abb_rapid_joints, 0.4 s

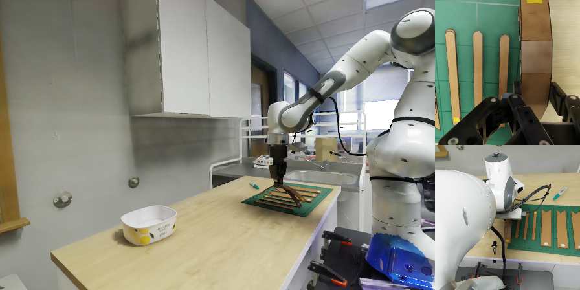R joints 17 -23 -29 -154 -15 133 0, 381 -74 121, 0 2 -100, 2 100 2, 34. Camera 49 797 362, 60 -80 -7, -80 -60 -4
MoveAbsJ [16.5,-23.3,-29.1,-154.1,-14.6,132.5,0.4], vmax, fine, tool0;
g_MoveTo 33.8;

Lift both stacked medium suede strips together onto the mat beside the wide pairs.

MoveAbsJ [13.5,-19.6,-36.3,-149.3,-16.1,132.5,-9.0], vmax, fine, tool0;
g_MoveTo 0.0;
